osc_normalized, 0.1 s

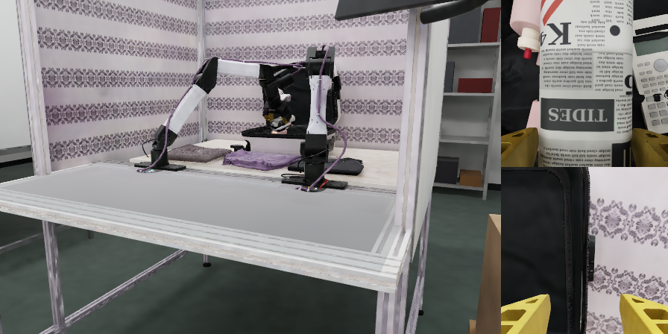R 588 -179 310, 99 11 5, 10 -98 16, 45. L 450 5 153, 57 2 -82, -7 -100 -7, 60. Camera -1213 -687 312, 88 44 -20, 45 -89 0

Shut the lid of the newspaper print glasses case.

[0.000, 0.000, 0.000, 0.000, 0.000, 0.000, 0.04, 0.018, -0.009, -0.081, 0.005, 0.026, 0.002, -0.17]
